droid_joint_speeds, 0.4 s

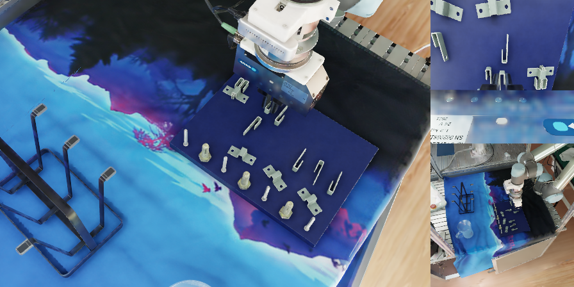R joints 12 -112 134 -112 -90 7, 269 175 46, 0 0 -100, 10 -99 0, 9. Camera 704 390 725, -39 -30 -87, -68 73 5

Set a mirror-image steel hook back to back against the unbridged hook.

[0.00, 0.04, 0.05, -0.10, 0.00, 0.00, 0.77]
